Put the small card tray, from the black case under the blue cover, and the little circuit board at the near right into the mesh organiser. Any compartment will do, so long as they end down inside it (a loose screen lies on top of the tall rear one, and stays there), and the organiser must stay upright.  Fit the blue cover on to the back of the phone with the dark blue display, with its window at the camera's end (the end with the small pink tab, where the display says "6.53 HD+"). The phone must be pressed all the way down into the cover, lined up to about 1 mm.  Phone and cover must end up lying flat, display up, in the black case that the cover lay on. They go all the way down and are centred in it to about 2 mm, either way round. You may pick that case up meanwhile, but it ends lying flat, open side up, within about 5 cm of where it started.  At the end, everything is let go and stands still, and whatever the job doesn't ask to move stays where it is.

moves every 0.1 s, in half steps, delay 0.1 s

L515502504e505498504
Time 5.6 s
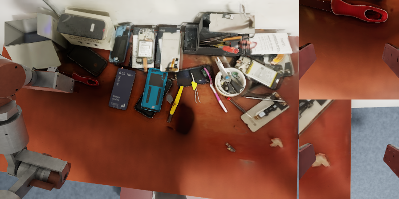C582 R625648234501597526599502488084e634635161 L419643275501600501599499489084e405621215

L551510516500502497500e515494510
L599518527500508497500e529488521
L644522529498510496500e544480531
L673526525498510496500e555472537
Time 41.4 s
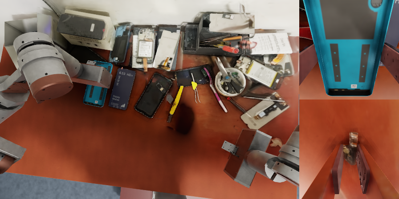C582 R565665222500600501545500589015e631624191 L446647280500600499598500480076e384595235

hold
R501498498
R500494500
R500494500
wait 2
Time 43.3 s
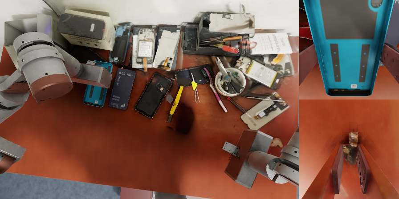C582 R565664222500600500545500589015e631623192 L446647280500600499598500480076e384595235

R500472500
R499464502
R499458502
R500454500
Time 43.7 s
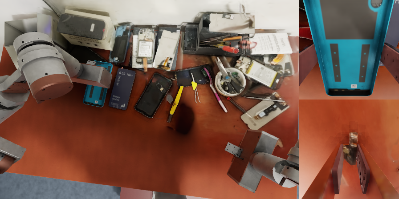C582 R565658222500600500545500589015e630622195 L446647280500600499598500480076e384595235

R500456500
R499458502
R499466502
R499474502
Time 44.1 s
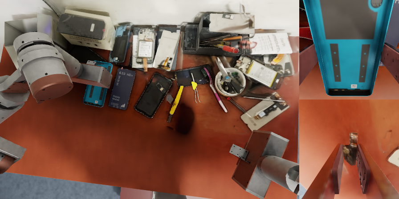C582 R565649222500600500545500589015e627619199 L446647280500600499598500480076e384595235

R500488500
hold
hold
hold
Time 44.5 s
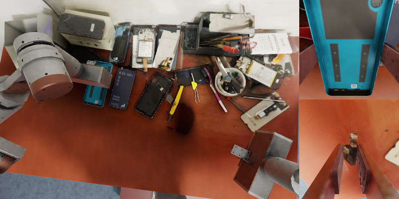C582 R565647222500600500545500589015e626619200 L446647280500600499598500480076e384595235

R496500512502504501500
R491500524503508503500
R490500528505508504500
R493500518503506503500
R493500518504506501500
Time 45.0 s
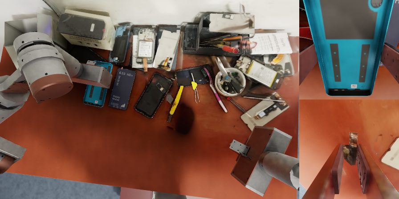C582 R563647225498600502549499587015e626618201 L446647280500600499598500480076e384595235

R491498524504508501500
R490498528503510503500
R493500518503506503500
R493500518504506501500
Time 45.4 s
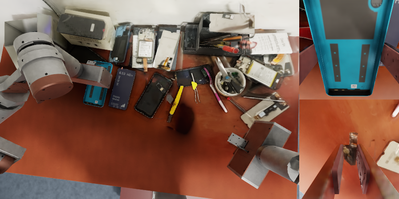C582 R562647230497600505554498584015e625618202 L446647280500600499598500480076e384595235

R491500524506508502500
R490500528505508504500
R493500518503506503500
R493498518503506503500
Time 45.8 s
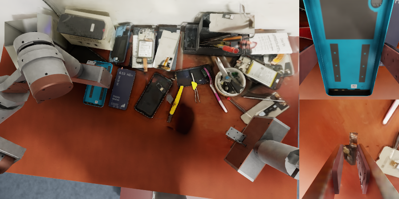C582 R560647235496600508558496581015e624617202 L446647280500600499598500480076e384595235

R491498524504508501500
R490500528504510501500
R493500518503506503500
R493500518503504503500
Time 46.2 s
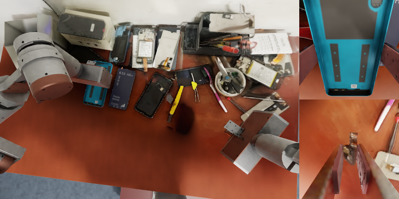C582 R558646239495599511563495578015e623617203 L446647280500600499598500480076e384595235

R492500522504506501500
R492500522504508501500
R492500519503508503500
R493498518503506503500
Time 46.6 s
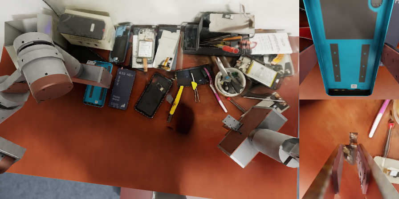C582 R557646244494599514567493574015e622616204 L446647280500600499598500480076e384595235

R495498516503504503500
R495500516503504503500e487506494
R496500515502506501500e485508493
R494500511502506501500
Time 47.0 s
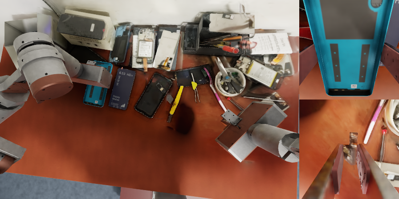C582 R556646248493598517570493571015e620616204 L446647280500600499598500480076e384595235

R494500511
R497500507503502500500
R497500507
R497500507502502501500
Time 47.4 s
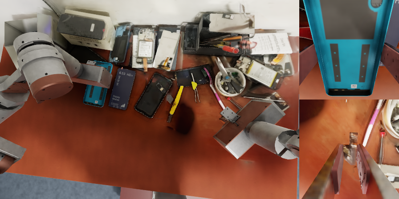C582 R555646249493598518572492569015e619617204 L446647280500600499598500480076e384595235

R498500509
R499500507502502501500
R498500506
R498500506502502501500
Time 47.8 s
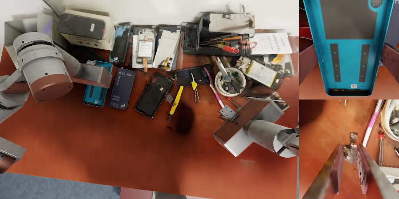C582 R554646251493598519572492569015e619617204 L446647280500600499598500480076e384595235

R498500506
R499500504500502500500
R499500504e488506496
R498500506502502501500e489506494
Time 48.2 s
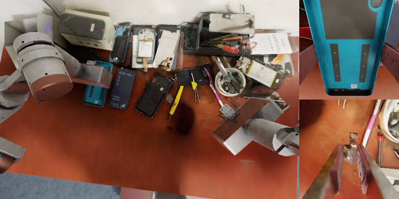C582 R554646252493598520573492568015e618617204 L446647280500600499598500480076e384595235

R497502503
R497500503
R499500504501502498500
R499500504
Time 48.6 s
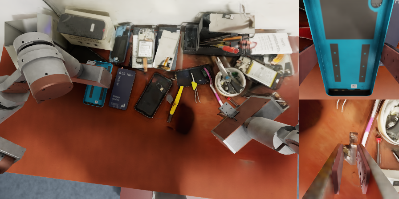C582 R554646253492598521574492567015e617617203 L446647280500600499598500480076e384595235

R499500504500502500500
R498500506
R497500503
hold
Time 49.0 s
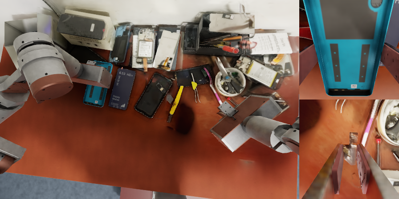C582 R553646254493598521575492566015e616617204 L446647280500600499598500480076e384595235

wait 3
R496500512503506503500e497500500
R481498546508516506500e482496506
R464496586511530512500e462488515
R453494619514542514500e444480521
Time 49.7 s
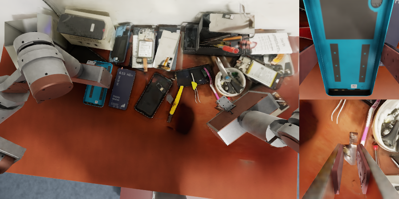C582 R551646261492596525581492558015e613616205 L446647280500600499598500480076e384595235

R448494641519548515500e430474526
R447494651523550513500e421470524
R453494647524550512500e417466523
R456496637525546510500e418464519
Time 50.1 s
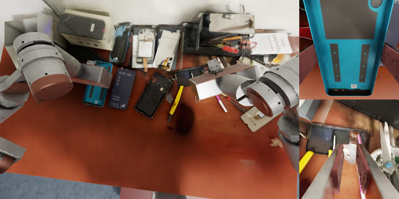C582 R541645291494591542597495524015e599611209 L446647280500600499598500480076e384595235

R458498618525538507500e422464514
R462500595523530506500e430466507
R468502572520522504500e441472503
R474502548514514501500e455476502
